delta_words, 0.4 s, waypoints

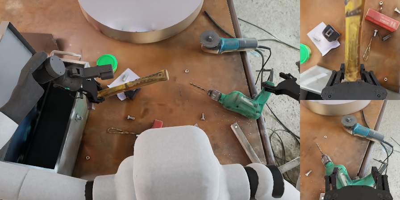R 443 898 436, -37 59 71, 88 -2 47, 72. L -191 918 390, 42 90 8, 16 2 -99, 32. Camera 1151, -1 93 37, 100 1 0

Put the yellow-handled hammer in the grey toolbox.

L left 52 up 38 near 17 tipaway 2 ccw 17 tipright 7 close 32
